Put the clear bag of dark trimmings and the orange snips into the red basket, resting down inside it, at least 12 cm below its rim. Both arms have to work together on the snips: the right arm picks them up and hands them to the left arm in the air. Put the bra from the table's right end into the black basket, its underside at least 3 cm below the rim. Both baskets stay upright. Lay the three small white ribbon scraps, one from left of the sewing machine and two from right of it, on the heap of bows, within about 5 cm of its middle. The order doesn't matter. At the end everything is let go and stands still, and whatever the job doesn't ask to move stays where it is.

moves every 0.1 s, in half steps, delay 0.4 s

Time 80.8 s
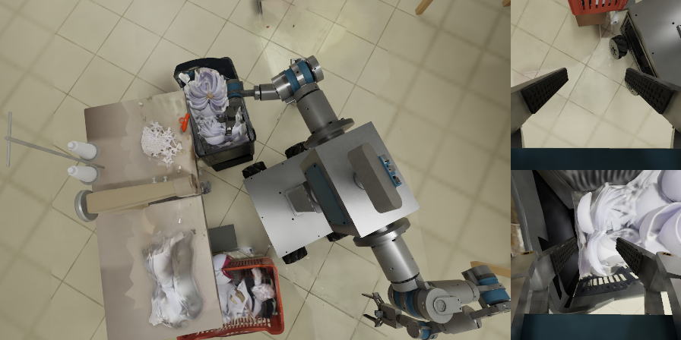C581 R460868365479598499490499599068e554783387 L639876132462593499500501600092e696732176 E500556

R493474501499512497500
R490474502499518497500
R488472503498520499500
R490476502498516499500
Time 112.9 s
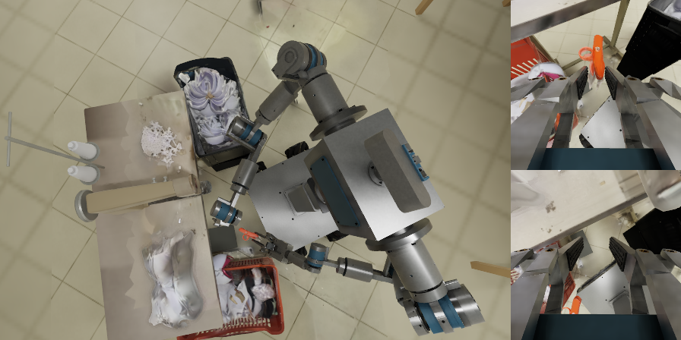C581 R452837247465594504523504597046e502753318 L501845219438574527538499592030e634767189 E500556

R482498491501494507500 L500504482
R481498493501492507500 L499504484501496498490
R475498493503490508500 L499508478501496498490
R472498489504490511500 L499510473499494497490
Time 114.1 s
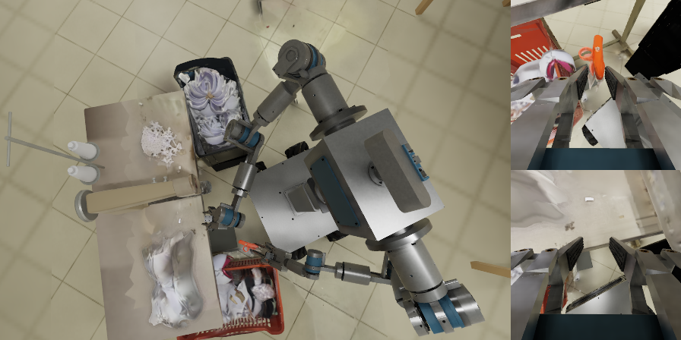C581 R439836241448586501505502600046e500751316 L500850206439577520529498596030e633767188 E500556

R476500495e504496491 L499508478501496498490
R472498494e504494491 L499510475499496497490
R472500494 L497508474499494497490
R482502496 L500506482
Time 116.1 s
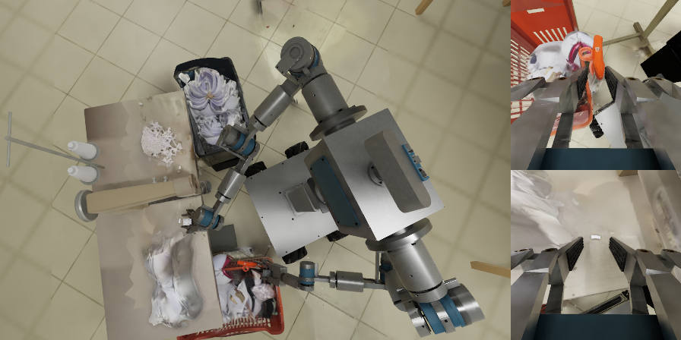C581 R412838238443582500498499600046e495740306 L499859182443582507511499599030e627768184 E500556

R492504498 L499508478499496497490
R492504498e505494494 L499510473499494497490
R494506499e506494492 L498508472499494497490
R496502498e504498497 L499506484
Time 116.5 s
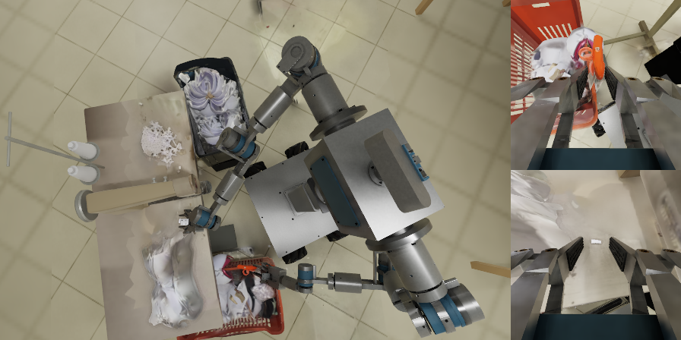C581 R410839238442582500498499600046e495738303 L499861178444583505507499600030e625768184 E500556

R496502498 L499504484501496498490
R494506499e508490488 L499508478501494498490
R494506499 L498510472499494497490
R493502497e511478476 L499510473499494497490
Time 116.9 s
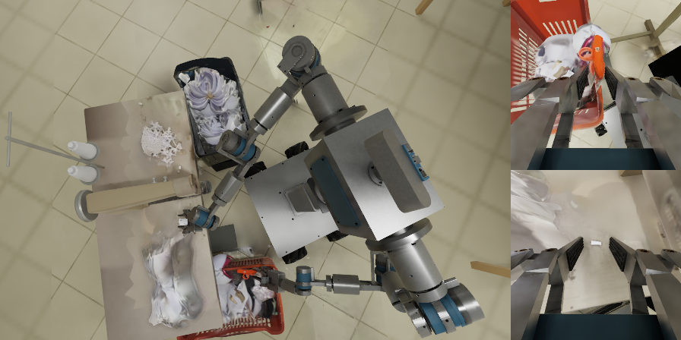C581 R408841238443582500498499600046e496735300 L499863172445584502503500600030e623768183 E500556

R497502496 L499504484
L498504486
L500506482499496497490
L500506482
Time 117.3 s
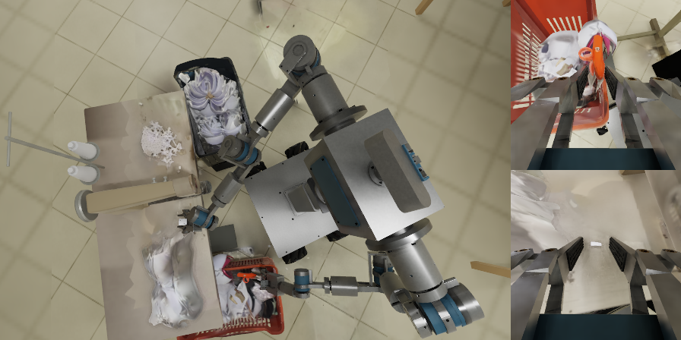C581 R407842238443582500498499600046e497732297 L499865167447585500499499600030e621768182 E500556

L500506482498496499490
L499504484
L498504486501496498490
L499502488
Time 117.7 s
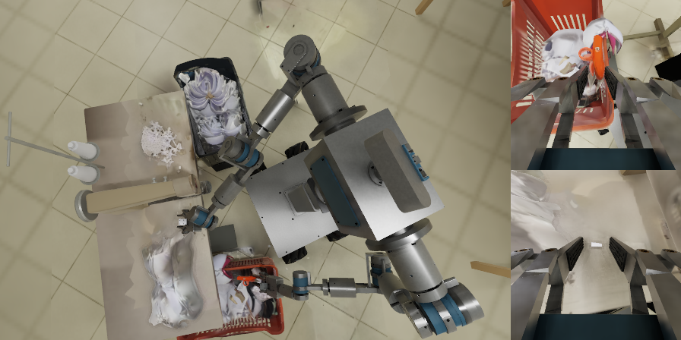C581 R407842238443582500498499600046e498730294 L499866164447585499497500600030e620768182 E500556

L498502490
L500504491500498500490
L500502491
L500502491499498497490
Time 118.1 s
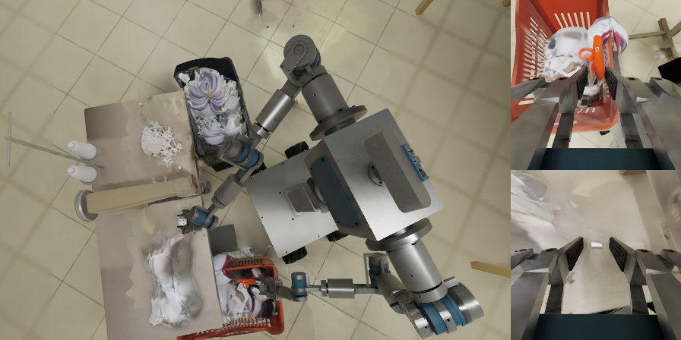C581 R407842238443582500498499600046e498730294 L498868161448585497494500600029e618768181 E500556

Re497504507 L500502491
Re496506509 L499500493
Re496504509 L501502494500498500490
Re496506509 L501502494
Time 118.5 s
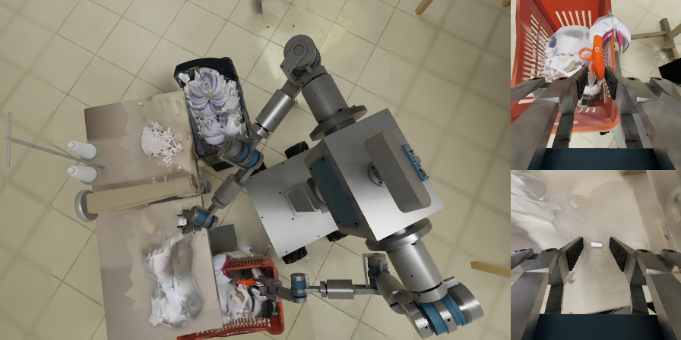C581 R407842238443582500498499600046e498730294 L498869159449586496493500600029e617768181 E500556

Re496506509 L501502494
Re496506509 L499500493500498500490
Re496506509 L499502493
Re496506509 L499502493
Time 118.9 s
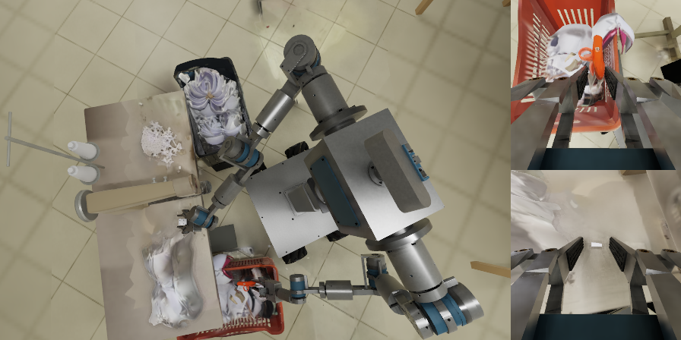C581 R407842238443582500498499600046e498730294 L498869158450586496492500600029e616768180 E500556

Re496506509 L499500493501498498490
Re496506509 L500500496
Re496506509 L500502496
Re496506509
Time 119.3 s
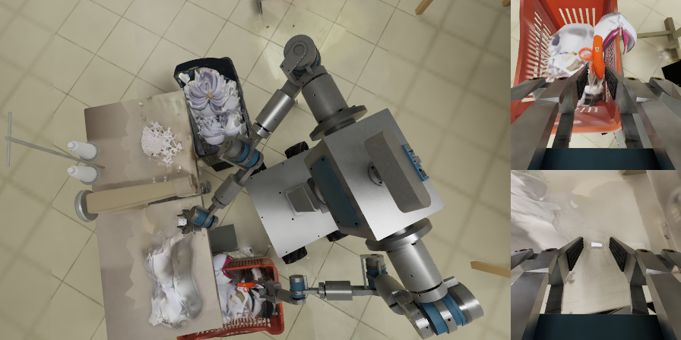C581 R407842238443582500498499600046e498730294 L498870156450586495491500600029e616768180 E500556

Re496506509
Re496506509
Re496506509
R497506501499506502500
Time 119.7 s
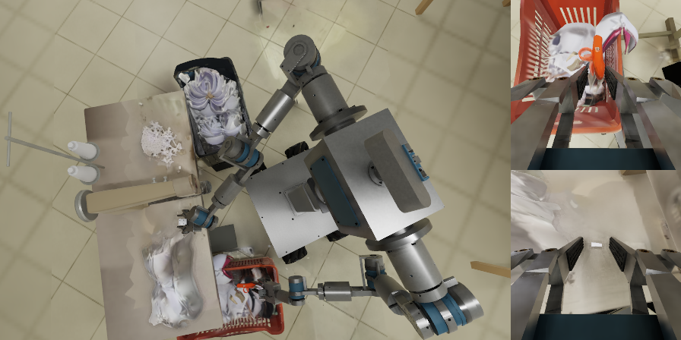C581 R407842238443582500498499600046e498730294 L498870155450587495490500600029e615768180 E500556

R493512501499510502500
R496514500 L500504500
R495512502 L502502501
R493510501 L500492500
R494506499500502500460 L500490500
R498504499500500500460 L500494500
